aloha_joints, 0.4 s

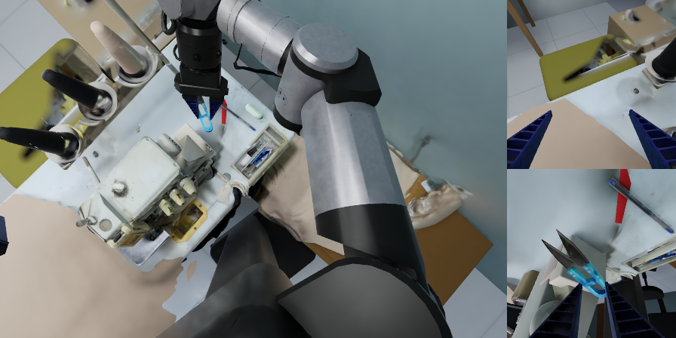R joints -63 -45 47 -48 -97 95 -40, 378 -208 125, -29 38 -88, -66 -75 -11, 32. L joints -3 29 24 -126 46 74 103, 437 331 230, 78 -19 -60, -26 -97 -3, 103. Camera 169 -201 727, 2 -4 -100, -60 -80 2
[-0.051, 0.514, 0.420, -2.191, 0.808, 1.298, 1.791, 1.00, -1.108, -0.780, 0.817, -0.831, -1.697, 1.655, -0.693, 0.31]

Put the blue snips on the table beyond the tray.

[-0.051, 0.514, 0.420, -2.191, 0.808, 1.298, 1.791, 1.00, -1.085, -0.769, 0.838, -0.833, -1.675, 1.661, -0.862, 0.00]
